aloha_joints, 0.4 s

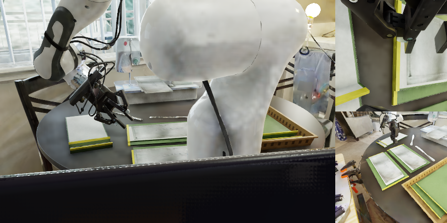R joints 26 56 1 -77 -29 92 45, 554 138 51, -30 -68 -67, 4 -71 71, 32. Camera -407 143 433, 93 -14 -34, -15 -99 0
[0.450, 0.980, 0.024, -1.336, -0.507, 1.611, 0.786, 0.36]

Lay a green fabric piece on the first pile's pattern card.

[0.446, 0.964, 0.038, -1.316, -0.479, 1.583, 0.773, 0.36]
